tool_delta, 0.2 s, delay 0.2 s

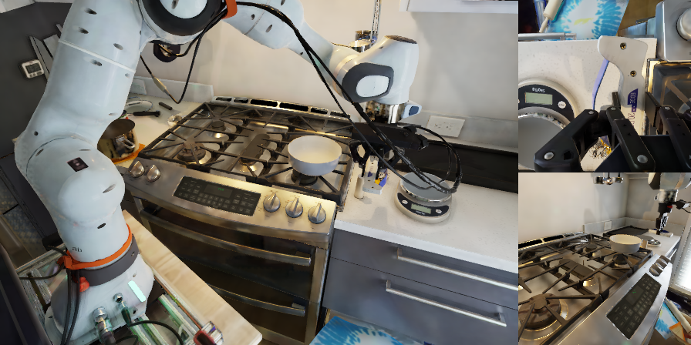R 293 492 660, 1 100 -2, -92 2 40, 33. Camera 633, -2 59 81, 100 3 0

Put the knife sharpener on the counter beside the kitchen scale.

R483457569498498497467
